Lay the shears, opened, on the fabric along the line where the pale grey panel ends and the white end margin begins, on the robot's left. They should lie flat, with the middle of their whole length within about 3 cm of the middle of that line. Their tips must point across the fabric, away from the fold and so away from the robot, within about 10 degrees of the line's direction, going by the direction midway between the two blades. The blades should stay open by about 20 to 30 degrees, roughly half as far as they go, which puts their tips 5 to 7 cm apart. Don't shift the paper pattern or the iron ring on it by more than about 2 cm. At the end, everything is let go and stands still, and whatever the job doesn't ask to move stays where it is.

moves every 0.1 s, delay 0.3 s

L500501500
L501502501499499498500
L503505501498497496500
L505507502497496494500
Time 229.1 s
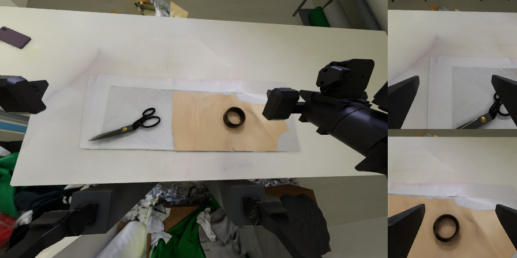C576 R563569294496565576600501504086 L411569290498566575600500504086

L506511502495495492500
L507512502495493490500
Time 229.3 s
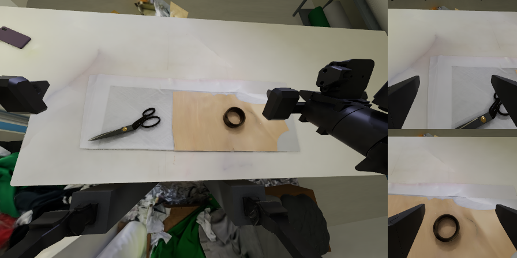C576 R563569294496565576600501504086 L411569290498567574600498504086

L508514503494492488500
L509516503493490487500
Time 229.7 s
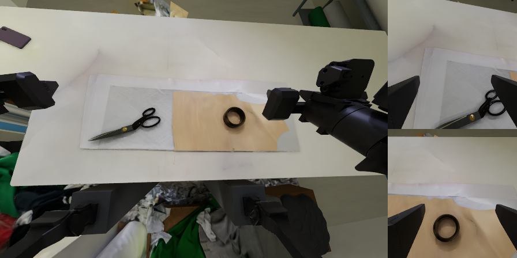C576 R563569294496565576600501504086 L414574291500572569598487513086

L512521501490486486500
L513523500489485486500
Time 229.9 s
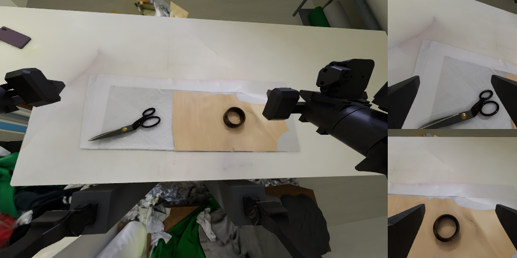C576 R563569294496565576600501504086 L416577291501576565596480521086

L513523499489483486500
L513523499489482486500
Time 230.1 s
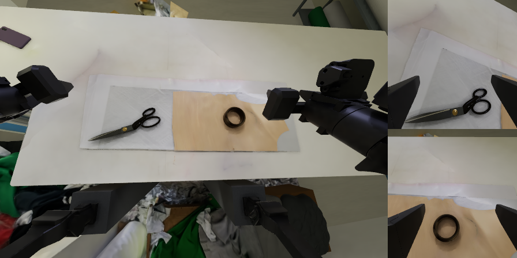C576 R563569294496565576600501504086 L418581291503580560591473531086

L514524498488482487500
L514524497487481488500
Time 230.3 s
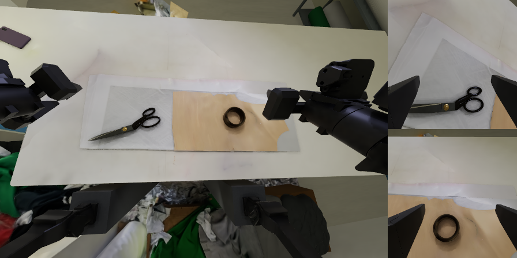C576 R563569294496565576600501504086 L421585291504584554584468544086

L513524496487480489500
L514524495487479489500
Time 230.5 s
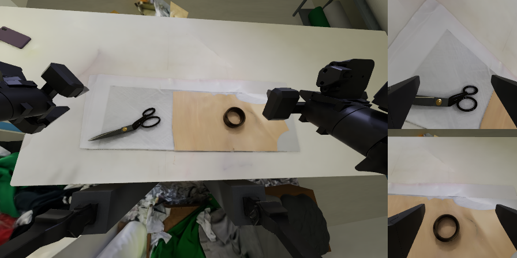C576 R563569294496565576600501504086 L423590291505588548574465557086

L513523495488478491500
L513523494488478492500
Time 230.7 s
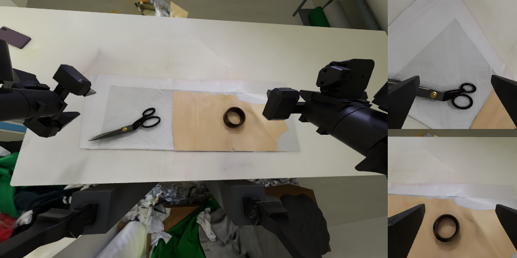C576 R563569294496565576600501504086 L426595290506591540563465569086

L513522493488479493500
L511521492488479495500
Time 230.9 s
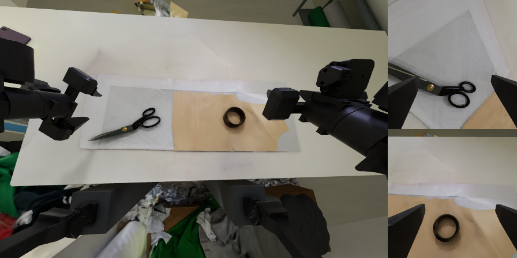C576 R563569294496565576600501504086 L429599289507594533549468581086

L511520492488479496500
L510519492489480497500
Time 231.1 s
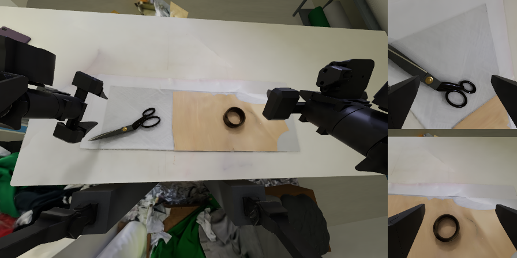C576 R563569294496565576600501504086 L432604288507596526535473590086

L509517492490480498500
L509516492491481499500
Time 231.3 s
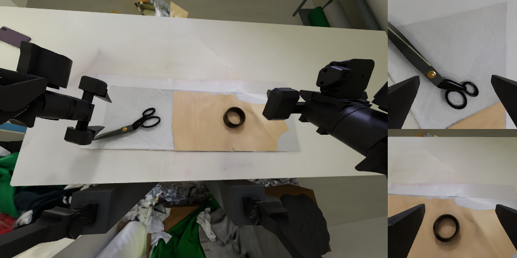C576 R563569294496565576600501504086 L434608287506598518520481596086

L508515492492483500500
L507514492493485500500
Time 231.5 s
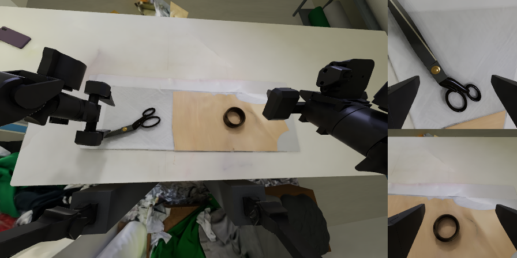C576 R563569294496565576600501504086 L436612285505599512506488599086

L506512493493486501500
L505510493494488501500
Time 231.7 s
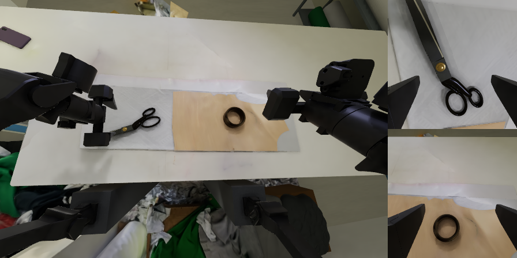C576 R563569294496565576600501504086 L437615284504600506493494600086

L504508495496490501500
L503507496496492501500
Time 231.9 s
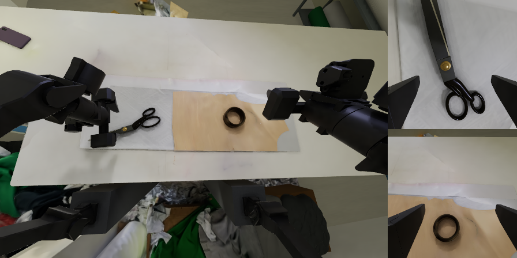C576 R563569294496565576600501504086 L439617282503600502483499599086

L503505497497494501500
L502502498499496501500
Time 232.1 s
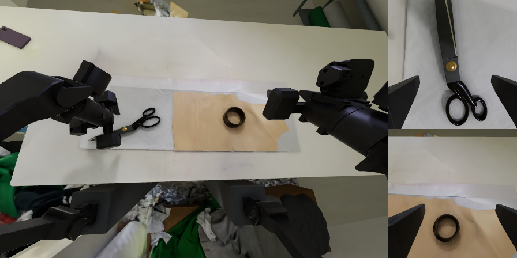C576 R563569294496565576600501504086 L440619281502600498475503597086

hold
hold
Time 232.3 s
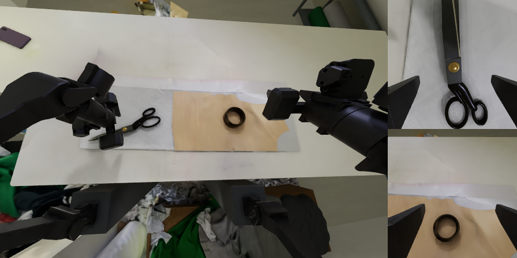C576 R563569294496565576600501504086 L440621280502600496470505595086

hold
hold
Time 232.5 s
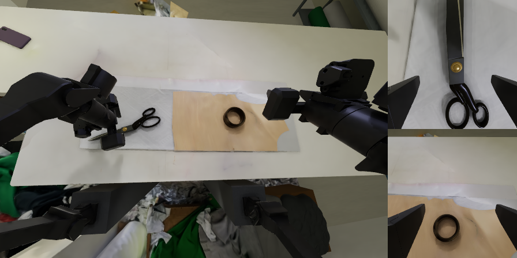C576 R563569294496565576600501504086 L440621280501600495468505595086

hold
hold
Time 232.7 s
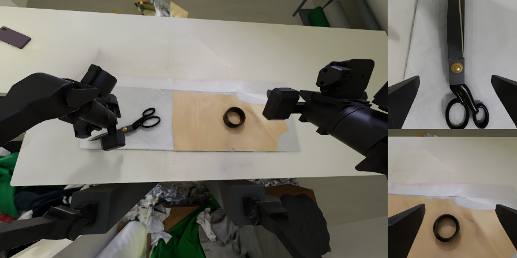C576 R563569294496565576600501504086 L440621280501600495467505594086

hold
L504505502499499500482
L507510503499498500482
L506508503500499500492
L504509501500499499490
L503512501500498499479
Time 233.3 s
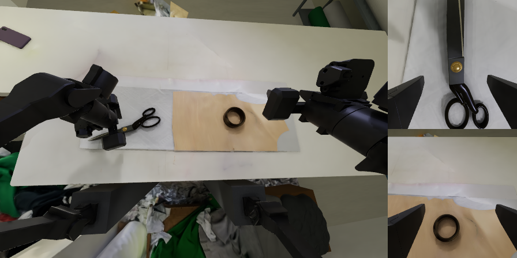C576 R563569294496565576600501504086 L441622280501600494467506594067

L503515501
L502510500499499500505
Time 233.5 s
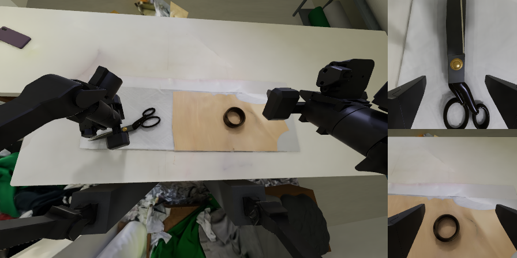C576 R563569294496565576600501504086 L442624281501600495466505594062

L501509500
L500510500
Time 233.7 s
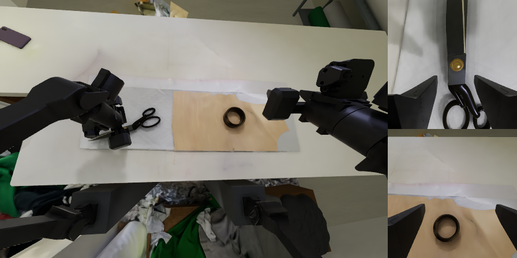C576 R563569294496565576600501504086 L443626281502600495465505593048

L500511499
L501507500
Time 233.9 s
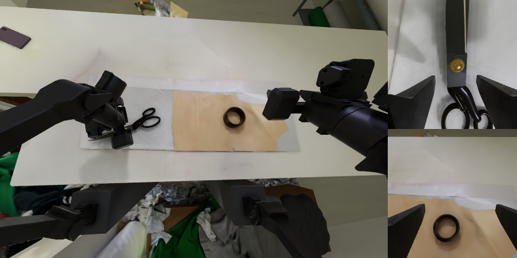C576 R563569294496565576600501504086 L443628281501600494464506593049

L500506499
L500506499
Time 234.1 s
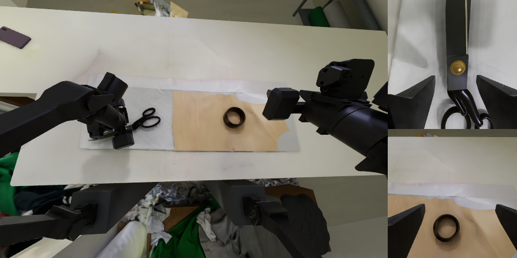C576 R563569294496565576600501504086 L443630281501600494464506593049

L500504499500500500460
L500502500500500500460
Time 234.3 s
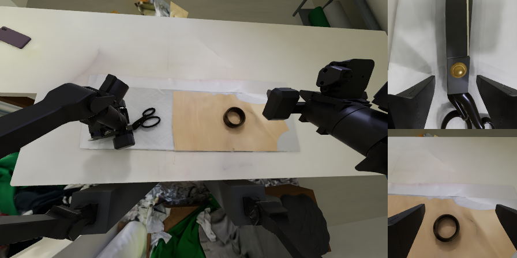C576 R563569294496565576600501504086 L443632281501600494464506593049

L500500500500500500465
L500500500500500500481
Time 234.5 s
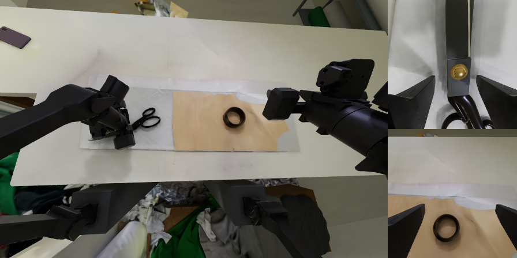C576 R563569294496565576600501504086 L443633281501600494464506593042

L500500500500500500481
L500500500500500500481
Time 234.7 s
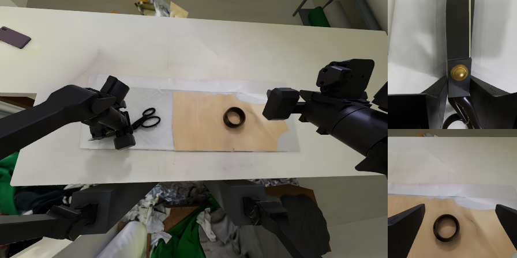C576 R563569294496565576600501504086 L443633281502600494464506593020

L500495500
L500490500
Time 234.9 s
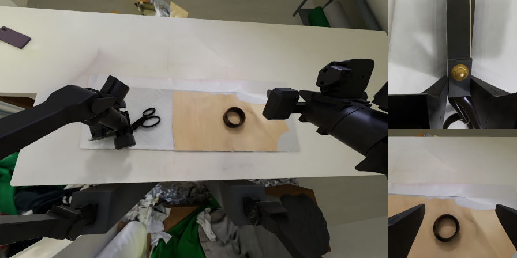C576 R563569294496565576600501504086 L443633281502600494464506593019

L500482500
L500476500
L500483501
L500493501
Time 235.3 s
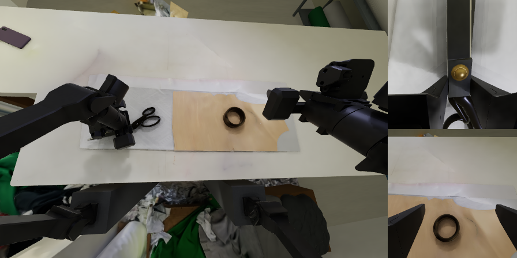C576 R563569294496565576600501504086 L443631281502600494464506593019

hold
hold
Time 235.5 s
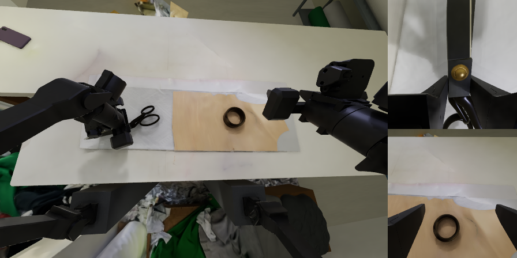C576 R563569294496565576600501504086 L443626281501600494464506593019

hold
L500500501500514500490
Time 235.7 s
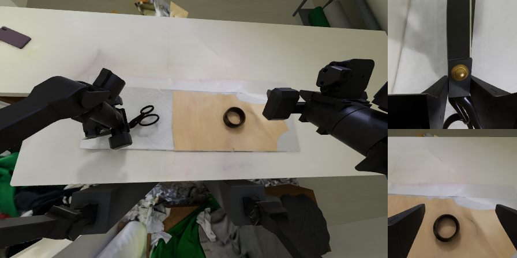C576 R563569294496565576600501504086 L443626281501600494464506593019

L500500501500527500490
L500499500500535500490
L500499500500535500490
L497500501500529500490
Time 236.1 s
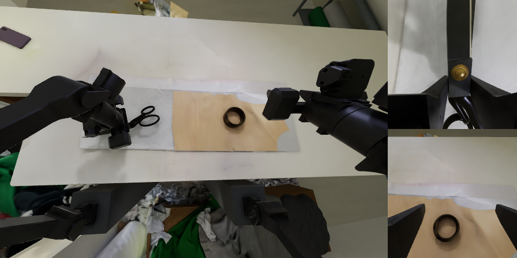C576 R563569294496565576600501504086 L443626281501600494475506597019

L493500503500523500490
L489500504500520500490
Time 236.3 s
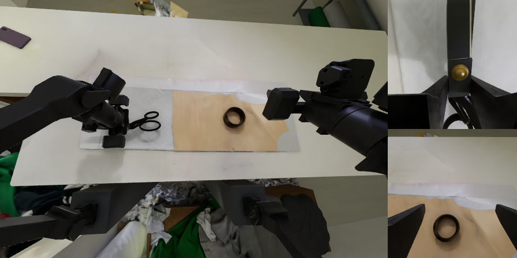C576 R563569294496565576600501504086 L443626281501600493499507600019

L489500505500521500490
L488499505500521500490
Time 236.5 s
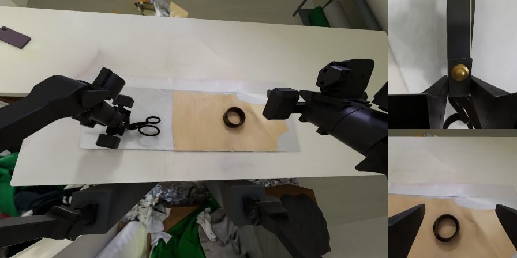C576 R563569294496565576600501504086 L443626281500600493519507598019

L488500505500520499490
L487500505500520499490
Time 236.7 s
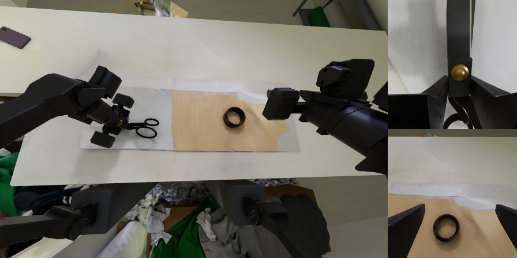C576 R563569294496565576600501504086 L440626281500600493532506594019

L487499506500520500490
L492499504501513500490
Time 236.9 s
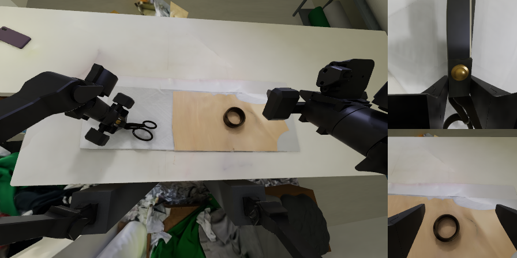C576 R563569294496565576600501504086 L438625282499600493545506589019

L491500503500512500490
L489500504500515500490
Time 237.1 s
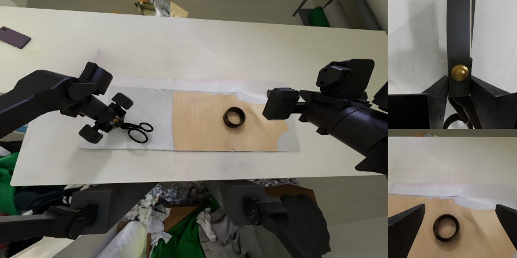C576 R563569294496565576600501504086 L435626283499600493557506582019

L490499505500513500490
L490499504500513500490
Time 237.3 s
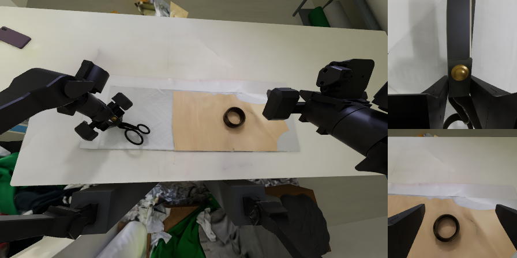C576 R563569294496565576600501504086 L433626284499600494565505576019

L489499505500515500490
L491499504500513500490
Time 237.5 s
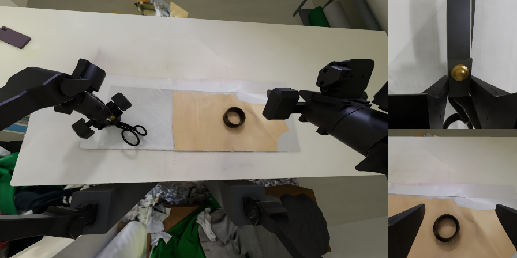C576 R563569294496565576600501504086 L431626285499600494572505569019

L490500504500513500490
L489500505500515499490
